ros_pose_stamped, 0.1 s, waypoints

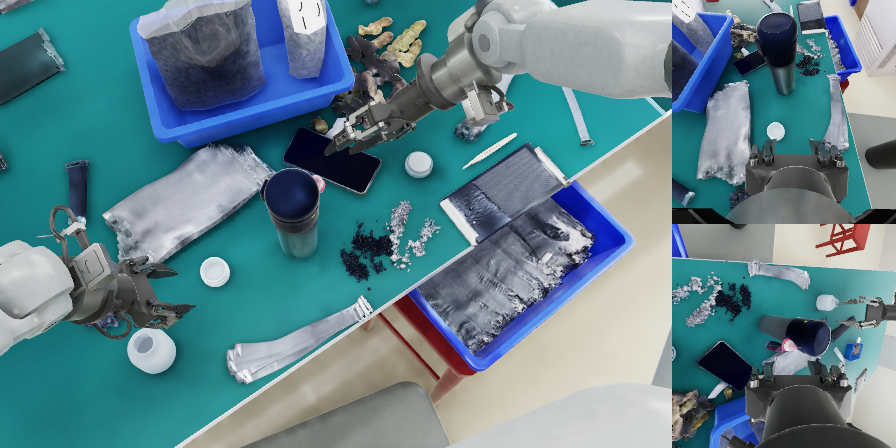R 550 -177 219, 14 67 -73, -12 74 66, 57. L 459 115 142, 12 -47 -87, -99 -16 -5, 59. Camera 118 4 1064, 36 -14 -92, -37 -93 0
right_pose: {position: {x: 0.5504, y: -0.1771, z: 0.2194}, orientation: {x: -0.033, y: 0.929, z: 0.358, w: 0.086}}
right_gripper: {position: 0.0575}
left_pose: {position: {x: 0.4585, y: 0.1151, z: 0.1419}, orientation: {x: 0.734, y: -0.631, z: 0.208, w: 0.143}}
left_gripper: {position: 0.0589}

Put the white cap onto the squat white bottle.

right_pose: {position: {x: 0.5482, y: -0.2031, z: 0.1934}, orientation: {x: 0.183, y: 0.886, z: 0.417, w: 0.088}}
right_gripper: {position: 0.0568}
left_pose: {position: {x: 0.4375, y: 0.1702, z: 0.1548}, orientation: {x: 0.726, y: -0.677, z: 0.100, w: 0.068}}
left_gripper: {position: 0.0575}
